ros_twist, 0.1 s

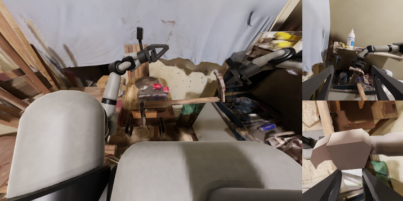R 447 -327 319, 17 52 -84, 98 -16 11, 34. L 515 -9 482, 0 -94 35, -99 6 16, 69. Base. Camera 62 60 585, 71 0 -71, -1 -100 0

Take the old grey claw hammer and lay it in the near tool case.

right_twist: {linear: {x: -0.042, y: -0.111, z: -0.079}, angular: {x: -0.36, y: 0.09, z: 0.05}}
right_gripper: {position: 0.000}
left_twist: {linear: {x: 0.000, y: 0.000, z: 0.000}, angular: {x: 0.00, y: 0.00, z: 0.00}}
left_gripper: {position: 0.070}
cmd_vel: {linear: {x: 0.000, y: 0.000}, angular: {z: 0.00}}
